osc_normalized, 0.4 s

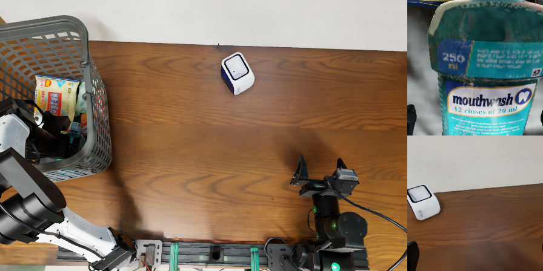R 243 -265 189, 99 -6 -9, -6 -100 -3, 97. L 275 470 69, 0 0 -100, 1 -100 0, 96. Camera 69 44 819, 35 0 -94, 3 -100 1

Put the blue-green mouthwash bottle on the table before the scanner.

[0.000, 0.000, 0.000, 0.000, 0.000, 0.000, -1.00, 0.000, 0.000, -0.075, 0.000, 0.000, 0.000, -0.99]
